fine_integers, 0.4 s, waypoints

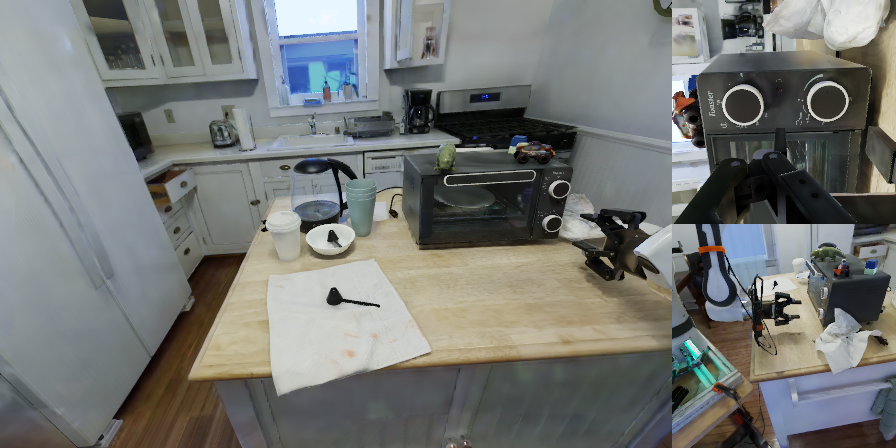R 387 -251 99, 77 -62 -14, -10 9 -99, 60. Camera 316 473 417, 71 -53 -46, -63 -77 -7
38742,-25077,9900,-8642,18256,-15844,6027

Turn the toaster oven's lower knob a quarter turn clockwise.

38714,-25198,9969,-8519,18367,-16062,6045
